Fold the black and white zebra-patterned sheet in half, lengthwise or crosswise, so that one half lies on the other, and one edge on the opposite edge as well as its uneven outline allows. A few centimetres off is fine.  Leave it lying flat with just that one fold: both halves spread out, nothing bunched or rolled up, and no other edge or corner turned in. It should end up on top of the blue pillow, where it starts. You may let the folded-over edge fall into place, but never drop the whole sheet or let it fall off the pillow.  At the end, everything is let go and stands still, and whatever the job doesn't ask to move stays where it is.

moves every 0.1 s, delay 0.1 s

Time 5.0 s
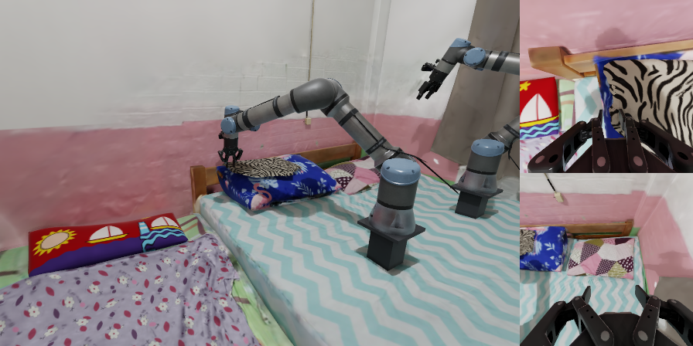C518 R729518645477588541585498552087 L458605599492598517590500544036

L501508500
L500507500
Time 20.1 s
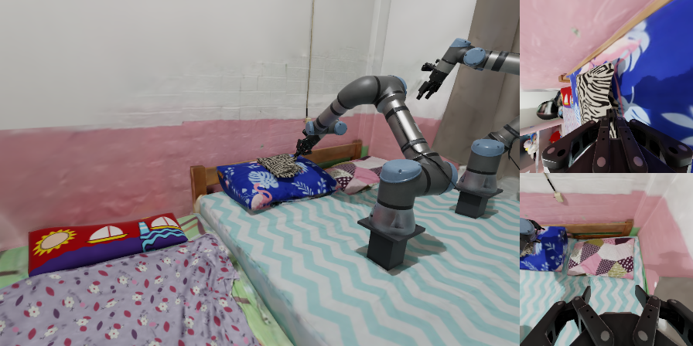C518 R729518645477588541585498552087 L552601640430570486564570532009

L501505501
L501504501
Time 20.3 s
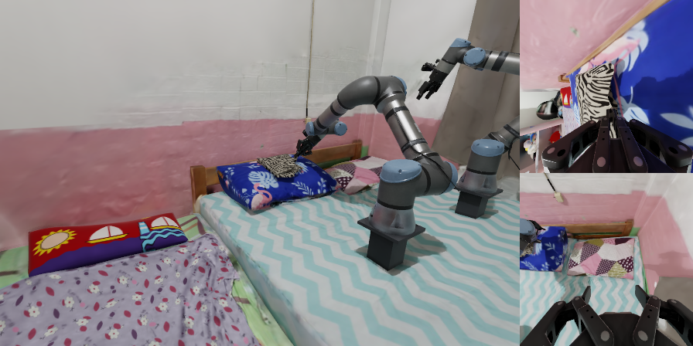C518 R729518645477588541585498552087 L552601640430570486564570532009

L501504501
L501504501
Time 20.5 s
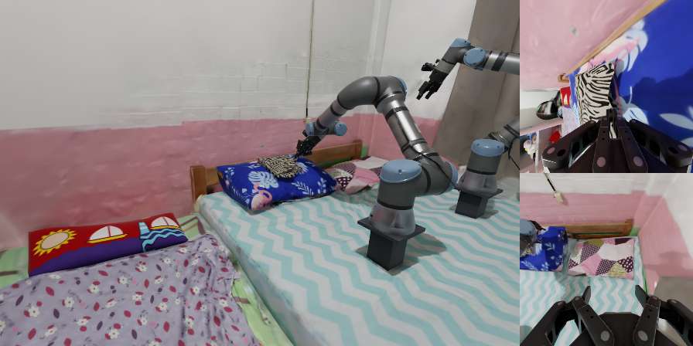C518 R729518645477588541585498552087 L552602641430570486564570532009

L501504501
L501504501
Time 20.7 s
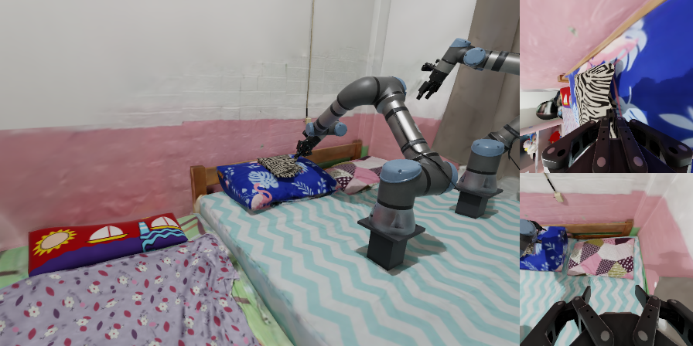C518 R729518645477588541585498552087 L552603641430570486564570532009

L501504500
L501504500
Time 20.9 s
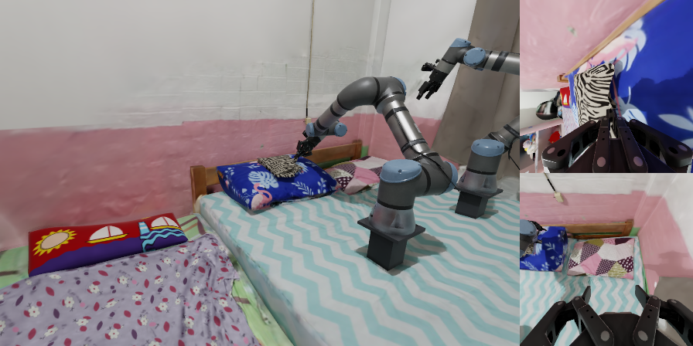C518 R729518645477588541585498552087 L552603641430570486564570532009

L501504500
L501503500
